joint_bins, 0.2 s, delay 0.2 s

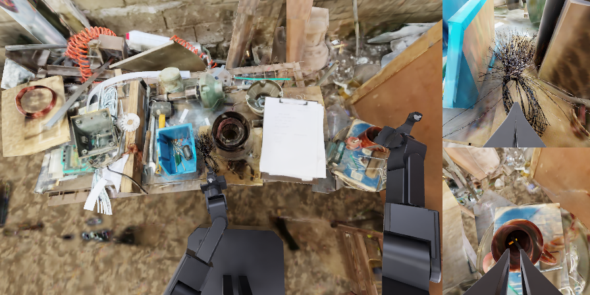R joints -54 31 23 -36 -37 -13 51, 644 -513 149, 53 -25 -81, -43 -90 0, 12. L joints 9 -2 -27 80 10 40 -19, 497 149 35, 88 22 -41, 25 -97 2, 0. Camera 374 99 885, 25 1 -97, 4 -100 0

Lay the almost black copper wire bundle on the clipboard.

128 128 128 128 128 128 128 30 128 127 127 133 125 130 122 0
